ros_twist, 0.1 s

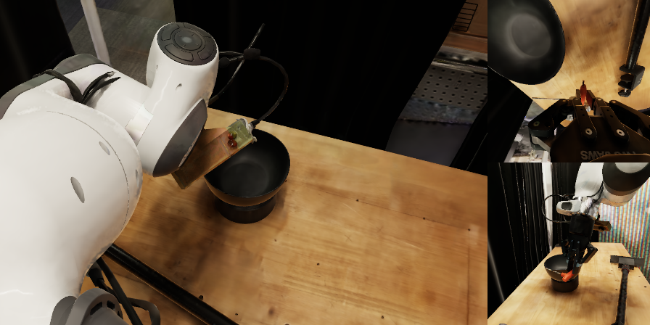R 501 193 157, 15 29 -95, -90 43 -1, 14. Camera 62 -139 834, 56 23 -79, 38 -92 0

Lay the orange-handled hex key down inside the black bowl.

twist: {linear: {x: 0.055, y: -0.126, z: 0.024}, angular: {x: -0.05, y: 0.01, z: -0.14}}
gripper: {position: 0.000}
